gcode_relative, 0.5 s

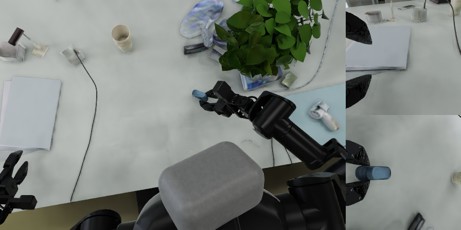R 390 -124 47, 43 46 -78, 73 -69 0, 28. L 277 617 68, 74 -19 -64, -62 16 -77, 60. Camera 156 48 1130, 17 -3 -98, -18 -98 0

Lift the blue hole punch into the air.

T1 G91 G1 X2.4 Y55.5 Z38.7 A-1.2 B-2.6 C8.4 S0.0
T2 G91 G1 X0.0 Y0.0 Z0.0 A0.0 B0.0 C0.0 S60.2
